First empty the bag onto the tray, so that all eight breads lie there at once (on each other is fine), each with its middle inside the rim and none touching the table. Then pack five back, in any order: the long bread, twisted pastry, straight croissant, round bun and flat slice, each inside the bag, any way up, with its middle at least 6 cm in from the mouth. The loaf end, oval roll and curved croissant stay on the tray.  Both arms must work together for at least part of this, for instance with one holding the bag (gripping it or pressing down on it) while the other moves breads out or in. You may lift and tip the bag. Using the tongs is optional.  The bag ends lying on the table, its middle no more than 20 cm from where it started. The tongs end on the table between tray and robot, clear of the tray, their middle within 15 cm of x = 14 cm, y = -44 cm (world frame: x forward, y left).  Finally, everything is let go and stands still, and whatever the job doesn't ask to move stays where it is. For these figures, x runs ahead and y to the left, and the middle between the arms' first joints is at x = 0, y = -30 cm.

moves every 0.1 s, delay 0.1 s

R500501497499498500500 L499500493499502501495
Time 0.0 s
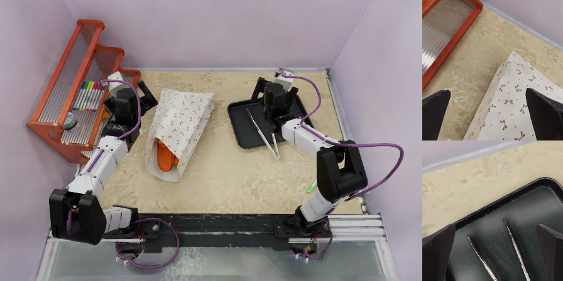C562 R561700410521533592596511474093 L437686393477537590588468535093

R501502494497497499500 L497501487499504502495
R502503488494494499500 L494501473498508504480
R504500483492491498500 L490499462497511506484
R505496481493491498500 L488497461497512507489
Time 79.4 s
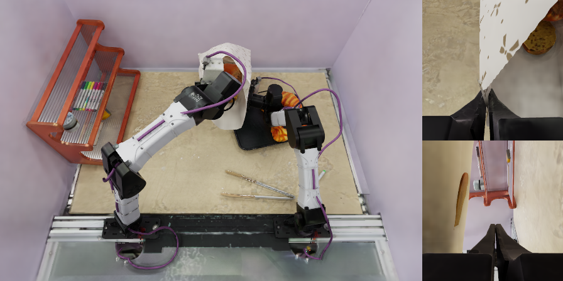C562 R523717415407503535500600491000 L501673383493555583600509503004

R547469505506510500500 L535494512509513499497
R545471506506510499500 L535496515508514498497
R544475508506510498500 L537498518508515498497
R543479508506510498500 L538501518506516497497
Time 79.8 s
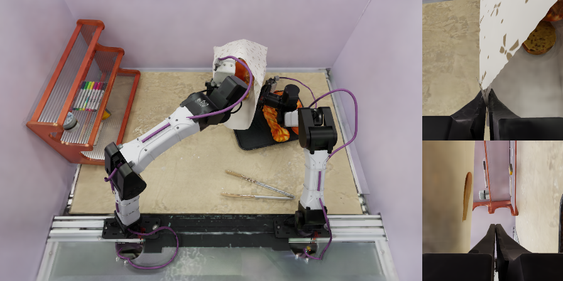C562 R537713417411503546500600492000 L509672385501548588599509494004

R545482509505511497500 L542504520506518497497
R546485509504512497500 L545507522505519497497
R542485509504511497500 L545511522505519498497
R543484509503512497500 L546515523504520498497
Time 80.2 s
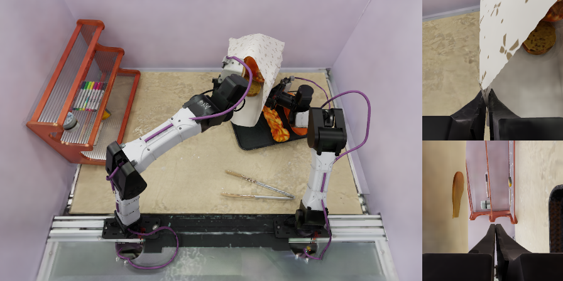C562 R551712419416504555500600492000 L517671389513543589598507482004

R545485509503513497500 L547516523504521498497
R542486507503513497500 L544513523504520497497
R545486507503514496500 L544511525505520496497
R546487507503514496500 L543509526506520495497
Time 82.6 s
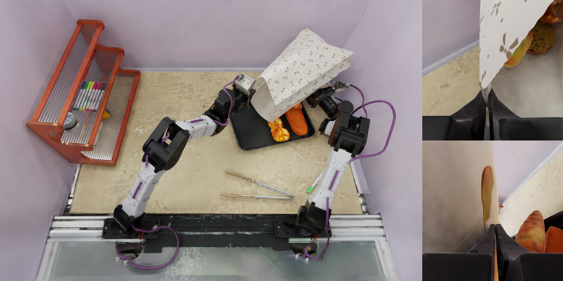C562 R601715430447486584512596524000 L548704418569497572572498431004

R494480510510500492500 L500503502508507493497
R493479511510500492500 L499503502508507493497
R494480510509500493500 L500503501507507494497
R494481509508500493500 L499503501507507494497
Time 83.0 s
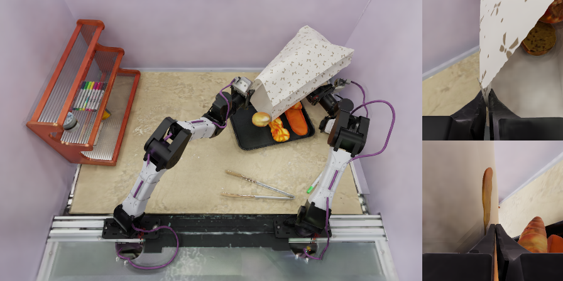C562 R600713432446484583517594529000 L547705419569492572572498431004

R494481509508500493500 L499504501507506494497
R494480510508500492500 L498505501507506493497
R494479510508500493500 L497505501507506494497
R495481508507500494500 L498504501506506495497
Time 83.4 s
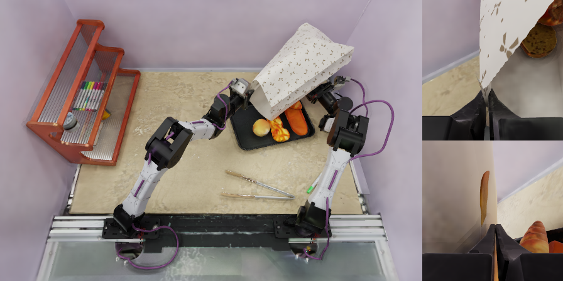C562 R599712433445484582520592532000 L546706420569487572572497431004

R496482507506500495500 L499501501506506496497
R497483506505501496500 L500500500505506497497
R497482506505501496500 L501501499505506498497
R497482506505500497500 L501503499504506498497
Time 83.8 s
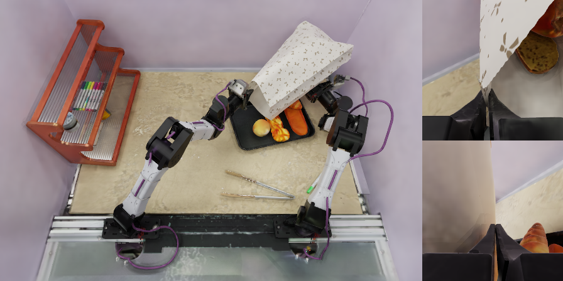C562 R598712433445483582522592533000 L546705420568484571572497430004

R497482506505500497500 L501503499504505499497
R498482505505500497500 L501502499503505499497
R499485503504501498500 L502498498502503500497
R500489502 L504497497
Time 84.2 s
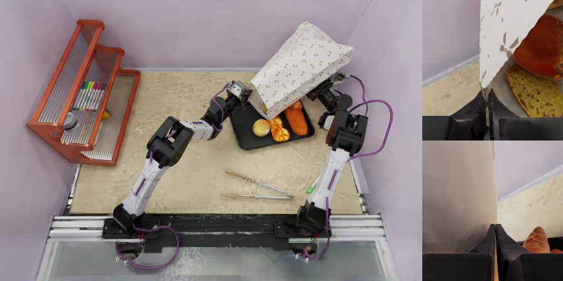C562 R597710434444483581523591536000 L545707421571481568569498428004

R500491501 L504498497
R501494501 L504501498
R501497501 L503502498
R501498501 L503503499
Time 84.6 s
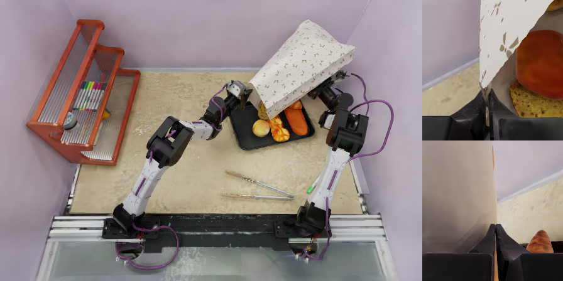C562 R598709434444482581524590537000 L545705420571479568569498427004

L502503499
L502503500
L501503500
L500502501
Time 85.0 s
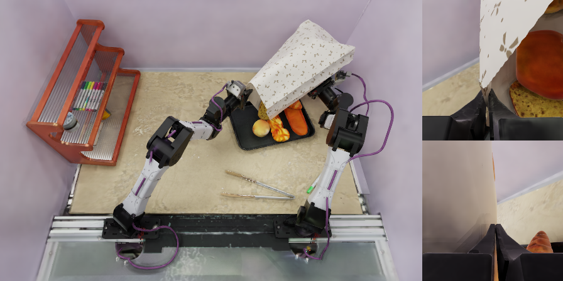C562 R598708435445482581524590537000 L545705420571479568569498427004

L500502501
L500502501
L500502501
L500502501
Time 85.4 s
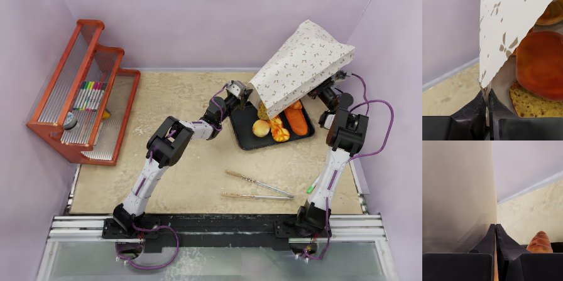C562 R598708435445482582524590537000 L545705420571480568569498427004

L500502501
R499499499 L500502500
R498499499 L500502500
R499499499 L500503500
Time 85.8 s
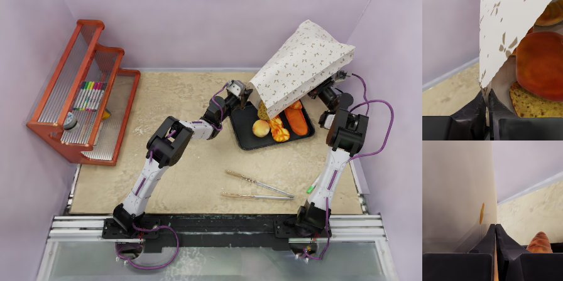C562 R598708435445482582524590536000 L545705420571480568569498427004

R498498499 L499502500
R497497499 L499502500500500500497
R495495500501499498500 L497501501
R494493501502498497500 L495501501501500498497
R492489502502498496500 L494500501502500497497
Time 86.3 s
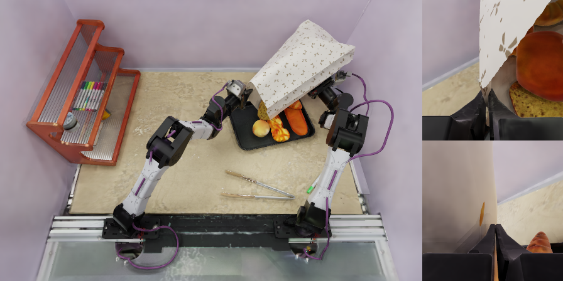C562 R598708435445482582524590536000 L545705420571480568569498427004

R489486503504498495500 L493499500503500496497
R487483503504498494500 L492499501504500495497
R486483503505498494500 L490500500504500494497
R484485503505497494500 L489502500504500494497
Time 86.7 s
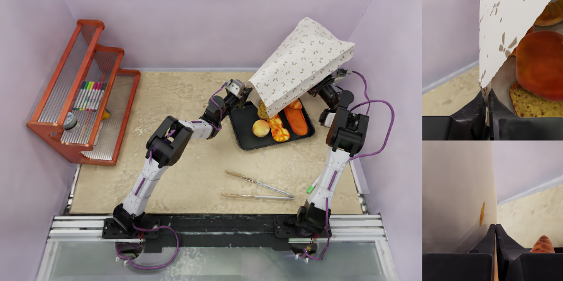C562 R597705436445482581527588538000 L544703421570477568569498428004

R484488503504497494500 L489505500504499494497
R484491503503497494500 L489507500504499494497
R485492503503497494500 L489509499504499494497
R487492503503498494500 L490511499504500494497
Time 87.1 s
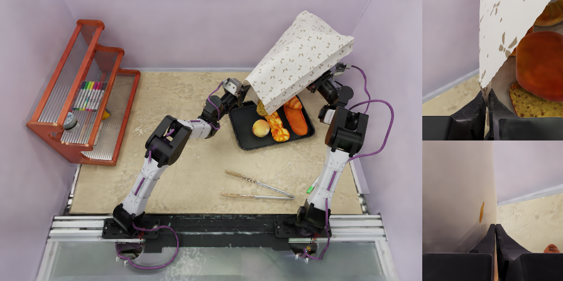C562 R593700437443480580530585543000 L542700422568472567570498428004

R488492503503498494500 L489512499504500494497
R489493503502498494500 L490513499503500494497
R489492503502498494500 L491513499503500494497
R490491503502498494500 L491512499503499494497
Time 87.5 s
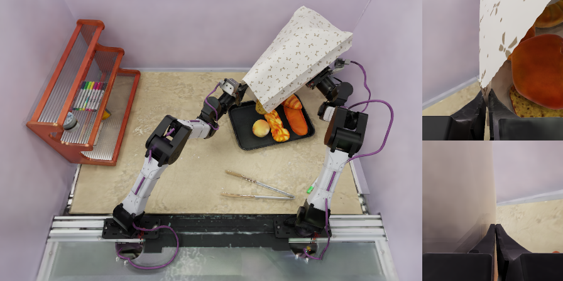C562 R591697438441480579533582546000 L540699423567467567570498429004

R490491503502497494500 L493512498503500493497
R492492503502497494500 L494511499503499494497
R492491502502497495500 L495511499503500494497
R493492502502498495500 L496510500503500494497
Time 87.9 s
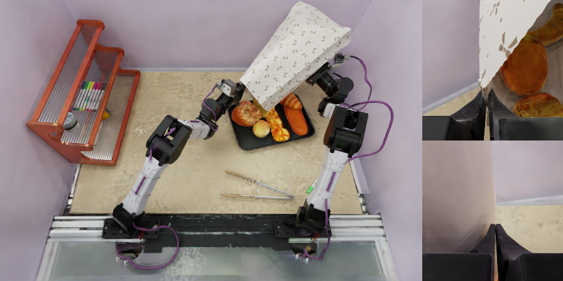C562 R589693439439480577536580549000 L539698423564462567571497430004

R494492502502498495500 L497510501503500494497
R495491502502498495500 L497509502503500494497
R495491502502498494500 L497508502503499495497
R495496501501498496500 L497509501502500496497
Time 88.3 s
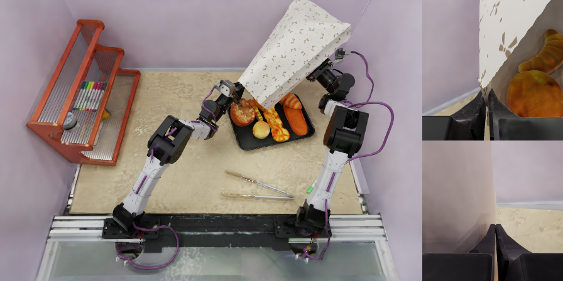C562 R589689440438480576538577551000 L538697423562458566571496430004

R495497501501498496500 L497510501501500496497
R495498502500498496500 L498511501501500496497
R496499502500498496500 L498512501501500496497
R495497502500497496500 L498511501502499496497
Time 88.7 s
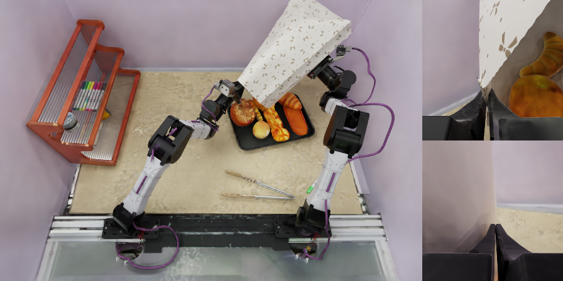C562 R588686440438480576540575553000 L538696424561456565571496430004

R495496501500497496500 L498510501502499496497
R495496501500498496500 L498510501502500496497
R496500500500498497500 L498512500501500497497
R496502500499498497500 L498514500
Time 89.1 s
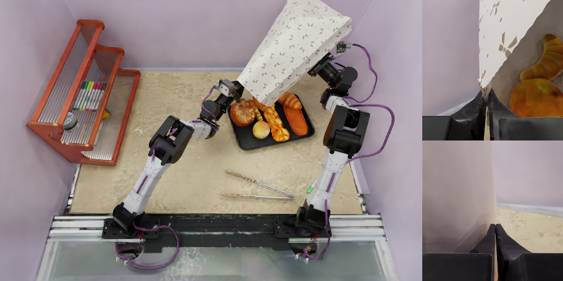C562 R588684441437480575541573554000 L538694424560453565572496430004

R497505500 L498515500
R497506500 L498515500
R497506500 L498515500
R497506500 L498514500
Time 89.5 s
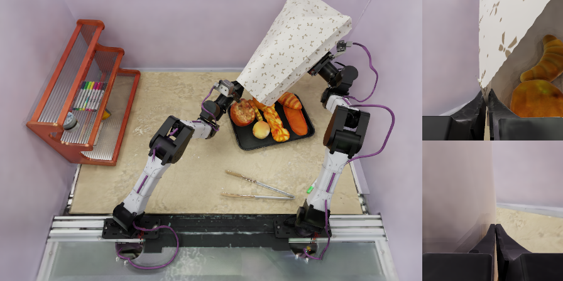C562 R588684441436481574541573555000 L538695424559452564572495430004

R498505500 L499511500
R499503500 L499507500
L500504501
L500503501
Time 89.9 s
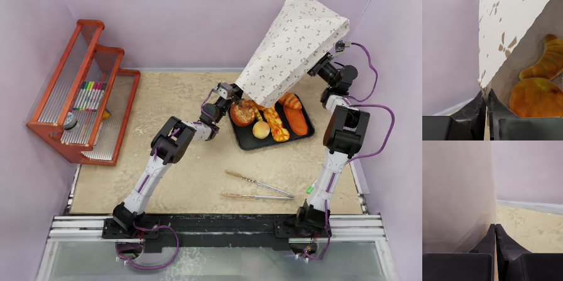C562 R587685441435482574542573554000 L538697424559451564571494430004

L500503501
L500503501
L500503501
L500503501
L500502501
L500502501
L500502501
L500503501
L500503501
R500500500 L501502501
R501499500 L501501501
R501496500 L502499501500499500497
R502494500 L503497501
R504491501501500500500 L504494501
R505489501 L506493501
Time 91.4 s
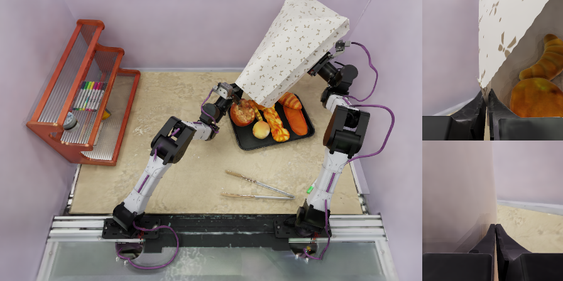C562 R587684441435482574542572555000 L538697424559451564571494430004

R506488501501499499500 L507492501500499499497
R507489500 L508492500
R508490500 L508492500500498500497
R509492500 L508494500
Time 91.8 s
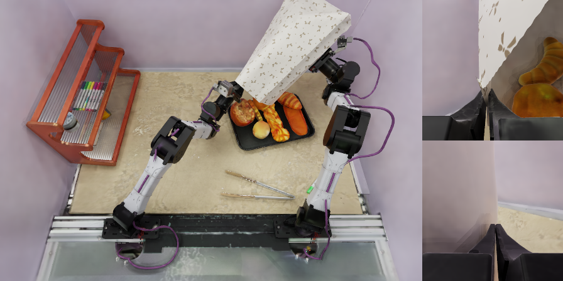C562 R587680442434481572542570557000 L538694425558449564571494430004

R510492499499500500500 L509493499500498500497
R510490499 L510492498
R510490498500499499500 L510492497499497500497
R510490498 L510491495499496500497
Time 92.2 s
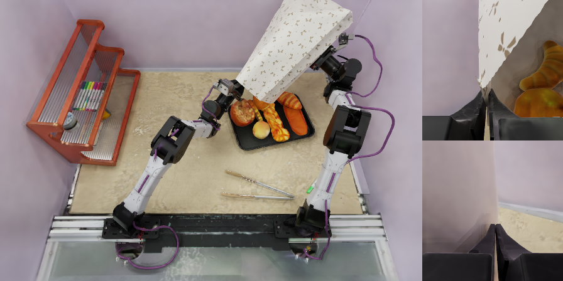C562 R588677442433481572542570558000 L539692425557448563572494430004

R509490498499498500500 L510490494499496501497
R509490498 L509489494499496501497
R509490498499498500500 L508487494500495502497
R509492498498497501500 L508486493500495502497
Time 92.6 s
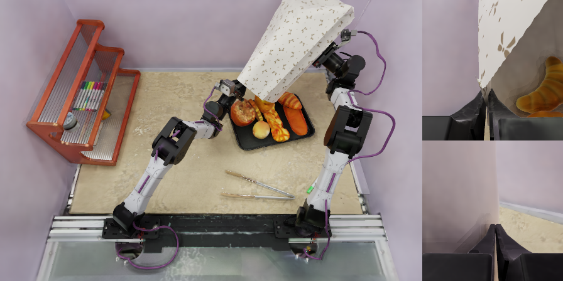C562 R588674442431481570542568560000 L540690424555447564573492432004

R508494498497497502500 L508485492500495503497
R508496499496497502500 L508486492500494504497
R508501500495497502500 L508489492499494504497
R508503500495497503500 L507491491498494504497
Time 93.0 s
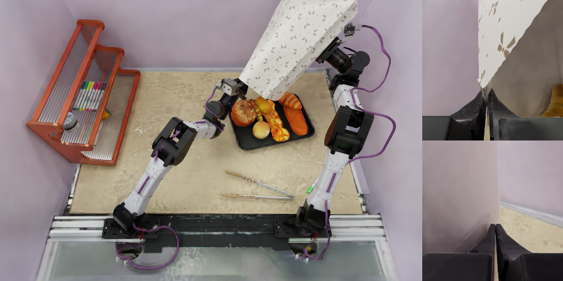C562 R589668441429480568541566563000 L541685422552444565574492433004

R508506501494497503500 L507493491497493505497
R507509502493497503500 L506495492497493505497
R507514503493497503500 L506499494497494506497
R507518504492498503500 L505503496497495506497
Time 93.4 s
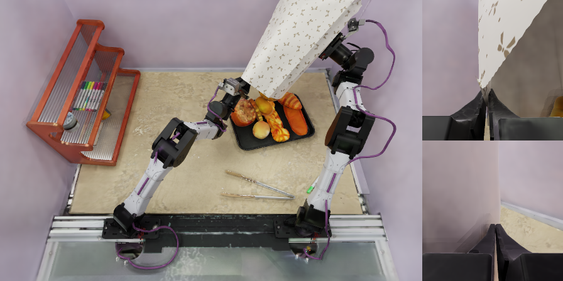C562 R589662440427479566540564565000 L542681420550443565576492435004

R507523504492498503500 L504507498497496506497
R507524505492499503500 L504508499496496506497
R507523505492499503500 L504507498496496506497
R507523505493499503500 L504507498496496506497
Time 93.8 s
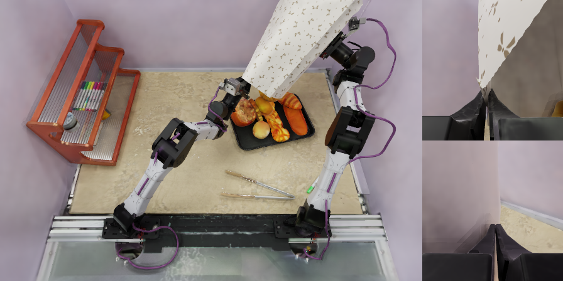C562 R589663440427480565540565564000 L542681420550444566576492436004

R506521504493499503500 L503506499497497505497
R504513502495499502500 L502503500498498503497
R501504500
R499498499 L498498500
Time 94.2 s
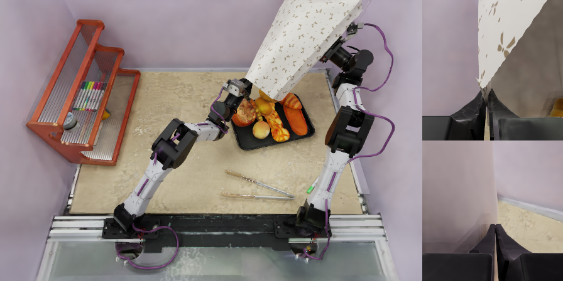C562 R591669441427482566537571560000 L543684420551449569578494438004

R498497499 L498497501
R498497499 L498498501
R499497499 L498498501
R499497499 L498498501
R499497499 L498498501
R499498499 L498498501
R499497499 L498499501
R499498500
R499498499
R500498499 L500500500
R501499500 L502501500
R503500500 L504502500
R506502500 L506504501
R509504500 L509505501
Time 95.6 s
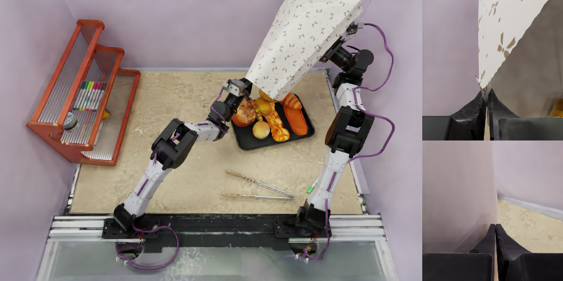C562 R591668441427482566537571560000 L543683419551448569578494438004

R513508501 L512508502
R515512502 L515512502
R517516503 L517517501
R517520503 L517519501
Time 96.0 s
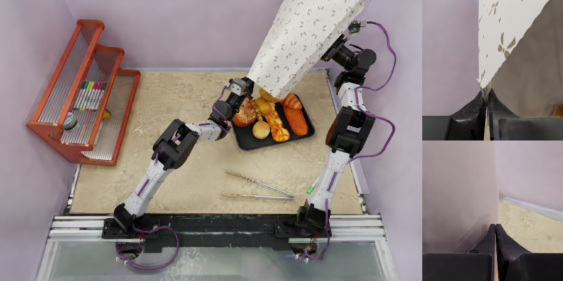C562 R593668440426482565537569562000 L546683420550448569579493439004

R517519503 L516519500500500502497
R515518502 L515517499
R514516502500501501500 L514516498
R513516502501502502500 L513516498501499501497
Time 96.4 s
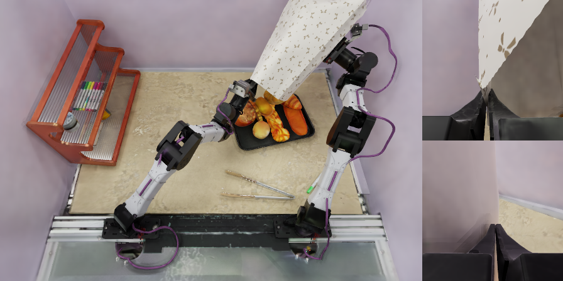C562 R596671440426482565537570561000 L549685419549448570579493439004

R512516502 L513516498
R510515502 L510515499
R509515502 L510514498
R509516502 L510514497501499502497
